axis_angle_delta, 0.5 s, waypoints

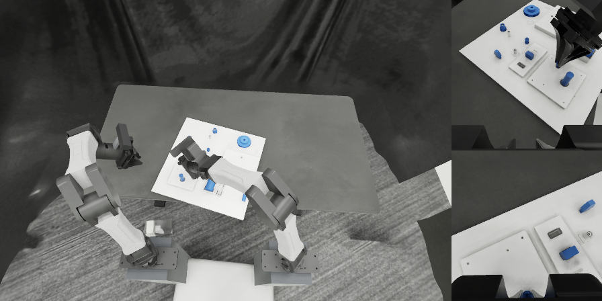R 322 120 38, 42 48 -77, 75 -66 -1, 10. L 332 322 107, 29 -70 -65, -92 -39 1, 26. Camera -92 -14 961, 49 0 -87, 2 -100 1

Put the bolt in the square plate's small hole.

right position: -0.3 -0.5 -0.3; rotation: 0.80 -0.60 0.00 4.1; gripper: 0.0
left position: 0.0 0.0 0.0; gripper: 2.5
